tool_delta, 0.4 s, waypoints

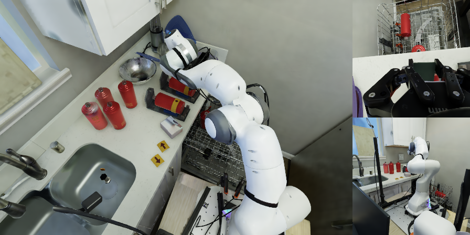R 134 742 749, 47 88 -5, -50 22 -84, 46. Camera 878, 0 83 56, 100 0 0

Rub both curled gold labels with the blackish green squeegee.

R498533508499498499485
